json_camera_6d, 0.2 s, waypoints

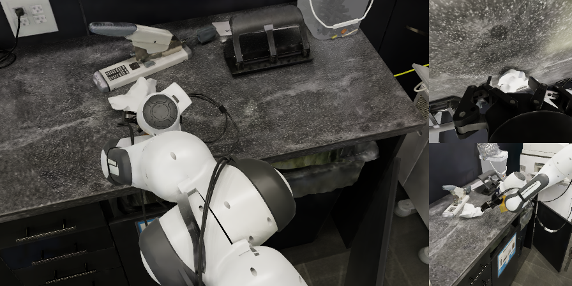R -168 -60 1282, -18 1 98, -98 -7 -18, 88. Camera 1036, 0 -62 -79
{"arm": {"position": [-0.168, -0.060, 1.282], "rotation": [-0.069, 0.997, -0.022, -0.982, -0.072, -0.177], "gripper": 0.088}}

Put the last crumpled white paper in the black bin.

{"arm": {"position": [-0.178, -0.072, 1.283], "rotation": [-0.055, 0.998, 0.003, -0.983, -0.054, -0.174], "gripper": 0.088}}
